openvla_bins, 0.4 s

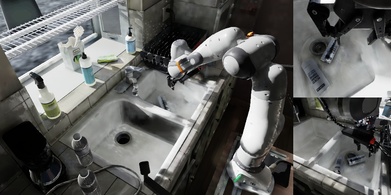R 203 -74 1399, 9 63 77, 84 -46 29, 76. Camera 907, -2 -73 -68

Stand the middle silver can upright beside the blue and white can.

99 157 141 119 146 159 222
